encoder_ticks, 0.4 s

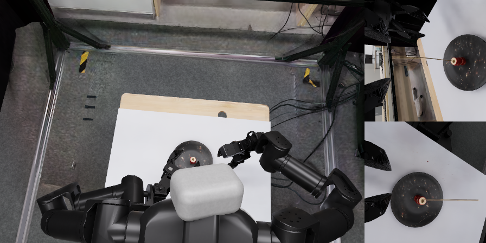R joints -36 -54 67 -112 2 21 63, 299 -117 154, -18 42 -89, 92 38 0, 45. L joints -3 55 -54 -151 -123 -33 -55, 284 26 288, 69 -41 -60, 51 86 -1, 70. Camera 41 48 1509, 30 2 -95, 7 -100 1
1636,1429,2806,770,2075,2292,2760,45,2013,2675,1437,333,652,1667,1426,70

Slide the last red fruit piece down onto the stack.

1636,1429,2806,770,2075,2292,2760,45,2022,2705,1455,281,681,1660,1397,70
